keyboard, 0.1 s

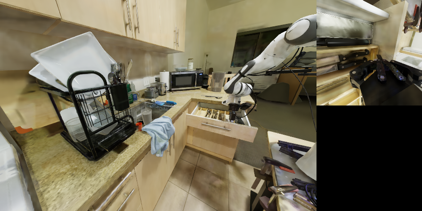R 573 464 696, -27 82 -51, -39 -58 -72, 0. Camera 382, -2 36 93, 100 5 0

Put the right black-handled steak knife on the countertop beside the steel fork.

> f6 s2 x1
